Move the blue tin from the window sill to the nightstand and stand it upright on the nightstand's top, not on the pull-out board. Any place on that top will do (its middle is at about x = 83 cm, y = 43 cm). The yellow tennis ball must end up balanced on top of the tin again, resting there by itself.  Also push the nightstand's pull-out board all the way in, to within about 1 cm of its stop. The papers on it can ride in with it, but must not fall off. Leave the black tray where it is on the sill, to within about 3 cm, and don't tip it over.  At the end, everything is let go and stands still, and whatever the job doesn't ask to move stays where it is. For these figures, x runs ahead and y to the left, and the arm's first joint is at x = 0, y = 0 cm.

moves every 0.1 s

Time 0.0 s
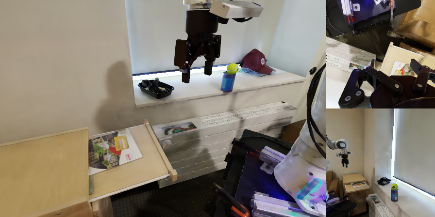C531 R523549357502600499423501437090e621450300

R499512506496507501500
R498525512492513502500
R497537517488520503500
R497545521486523503500
R496547523485525503500
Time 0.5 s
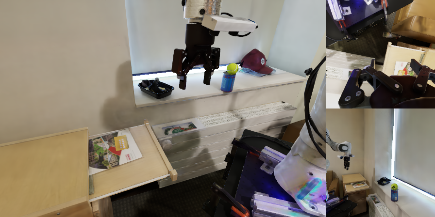C531 R522558361497599489413492451090e615447304

R495548523485525503500
R495547523485525503500
R495547523485525503500
R495546523485525503500
R494546524485524503500
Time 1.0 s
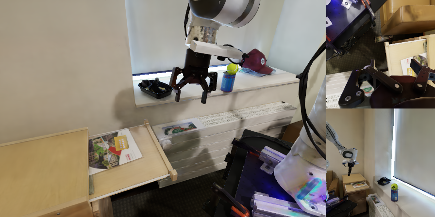C531 R521575367486595473403481484090e600443318

R493546525485523503500
R492545527485522503500
R491546528486522503500
R491547529486522503500
R491548530486522503500
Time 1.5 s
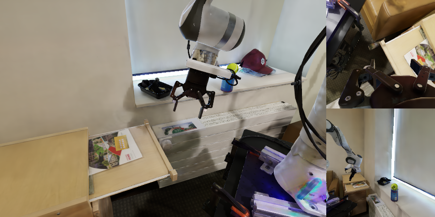C531 R520590374471588462404476518090e584444334

R491548530486522503500
R490549530486522503500
R489548529485522504500
R488547527485522505500
R488547527485522506500
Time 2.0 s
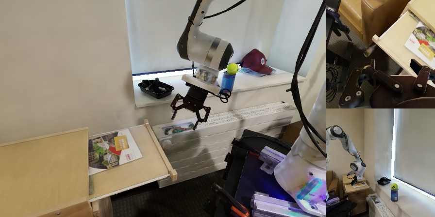C531 R518607382456580459416479549090e568453351

R487547527485522506500
R485547526485522506500
R483547526485522506500
R481547524485522506500
R480547523485523506500
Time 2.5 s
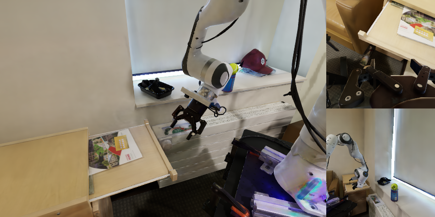C531 R515623390441571461435486575090e559468368

R479547523485523507500
R474546521486522506500
R470545519487521506500
R469540517488518505500
R467530510490514504500
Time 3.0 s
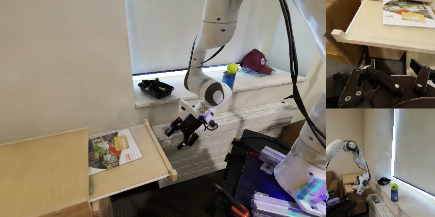C531 R508639395428562468456495590090e555484380

R465520505492511504500
R464509501494509503500
R464503498495508503500
R461500494496506502500
R457500491497504501500
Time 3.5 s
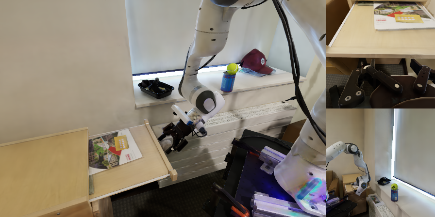C531 R496642394423557472464499593090e552490382

R464502492498502499500
R460502489
R454502487
R450503485
R447503484
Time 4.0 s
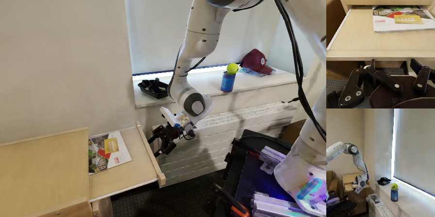C531 R482643389424558472465499594090e547491379

R445503483
R447503484
R447503484
R447503484
R447503485
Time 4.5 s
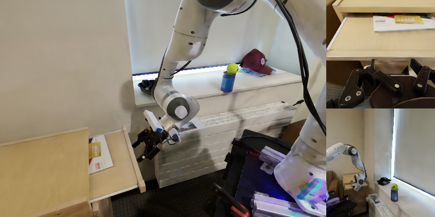C531 R465643382424558471465500593090e540494374

R447503485
R446503484
R446503485
R446503485
R449503486
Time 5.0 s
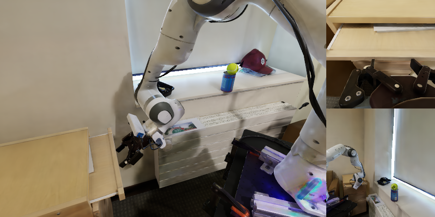C531 R449644376424558471464500593090e534498370

R454503488
R460503491
R470502495
R474502496
R478502498
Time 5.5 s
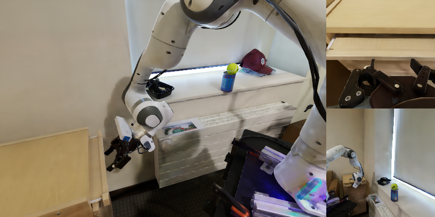C531 R438644373424558471464500593090e530502366

R479502498
R480501497
R480501497
R481500497
R481500497
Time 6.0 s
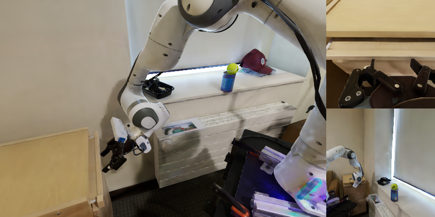C531 R434645372424558471464500593090e529504365

R482500497
R485500498
R487500499
R490500500
R491499500
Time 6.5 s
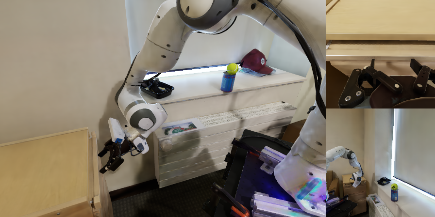C531 R432645371424558471464500593090e528505364

R491499500
R491499500
R492499500
R494499499
R496499500
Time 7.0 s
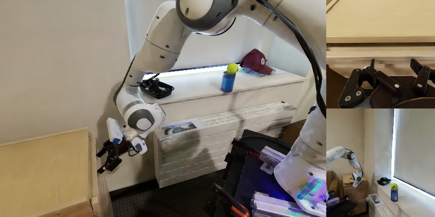C531 R430645371424558472466500594090e528506364

hold
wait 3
R514496506500501501500
R528492512
R539489516500502501500
R550485519501504502500
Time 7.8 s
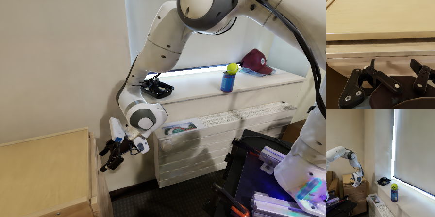C531 R433645374423558474468501595090e529505366

R556479519501505503500
R558476517501506503500
R559473515501506503500
R559472514502506503500
R559472513502506503500
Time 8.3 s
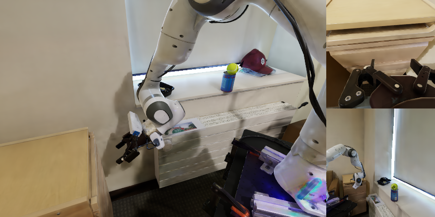C531 R449642382420557482478500598090e536497371

R559473513502506503500
R559473513502507504500
R558473513502507504500
R558473513502507504500
R558473514502507503500
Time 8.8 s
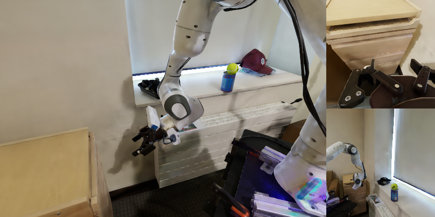C531 R466638389417555490488499599090e544489375

R556473513502507503500
R556472513502507503500
R556472513502508504500
R555472513502508504500
R555473513502508504500
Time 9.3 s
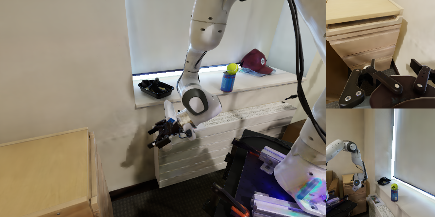C531 R483633397415553499498499600090e552483377

R555473513503508503500
R554473513503508503500
R553473512503508503500
R553473512502508504500
R552473511502507504500
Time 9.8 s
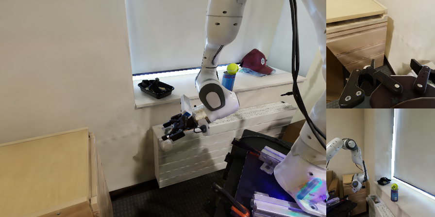C531 R499629405415552510510497600090e560478379

R553473511502507504500
R553473510502507504500
R551473509502506504500
R551474509502506504500
R550474509502506504500
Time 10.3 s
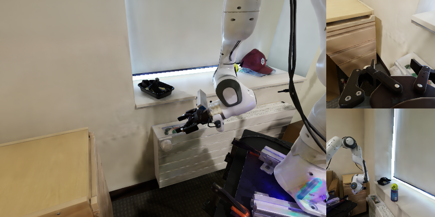C531 R516624414415549519520497598090e568475380

R549474509502507504500
R548474508502507504500
R548474508501507504500
R547474508501507504500
R546474509501507504500
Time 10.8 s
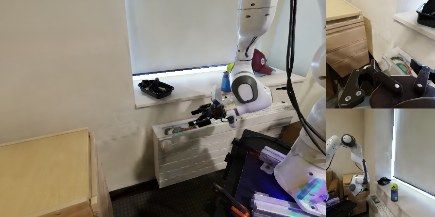C531 R533620422417548529530495595090e576472381

R546473509500508504500
R545474509500508504500
R544474509500508505500
R544474510500508505500
R543475509500508505500
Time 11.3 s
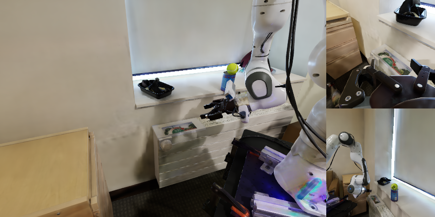C531 R549616430420546538540494591090e584470381

R543476510500508505500
R543476511500508505500
R541477512500507505500
R541477515500507505500
R541478516500507505500
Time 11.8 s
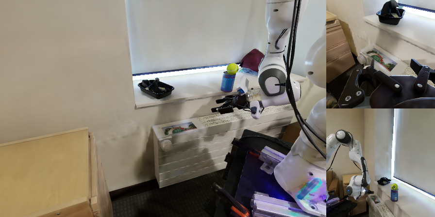C531 R565612438423543547550495586090e591469381

R540479516500507505500
R540479517500507505500
R541480517500508505500
R540481517500507505500
R540482518500507505500
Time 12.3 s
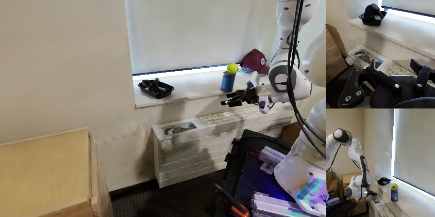C531 R580607448428541556559495580090e596469381

R539483519500507505500
R538484519500507505500
R538486519500507505500
R538488520500507505500
R538491520500507505500
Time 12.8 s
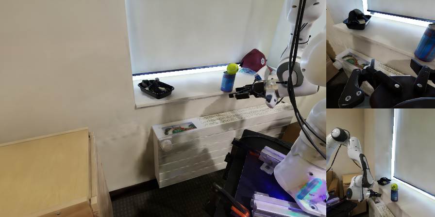C531 R594602458433538564568496574090e600469381

R538493523500507505500
R538494525500507504500
R537495526500508504500
R536496528500508504500
R533498527500508504500
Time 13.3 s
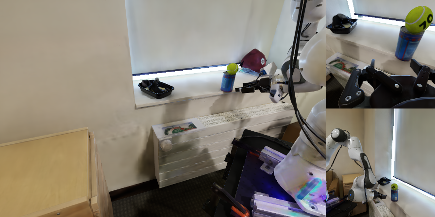C531 R607599470438536570574497567090e604471382

R530500524500507504500
R526501520500506503500
R520503512499504502500
R516503509499502502500
R514503508
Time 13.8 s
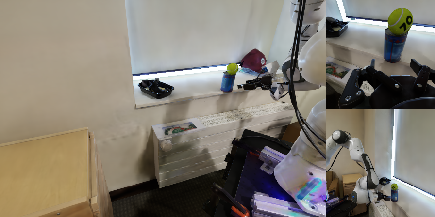C531 R613598478441534573578499563090e605474385

R514502507
R513503506
R513503504
R512503503
R512503502
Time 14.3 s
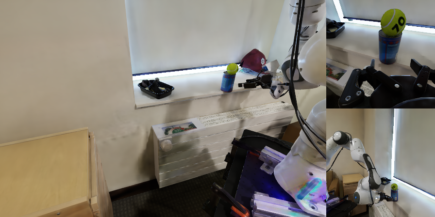C531 R616598482441534574578499563090e606477386

R511503501
R510503499
R509503496
R507503494
R507503493
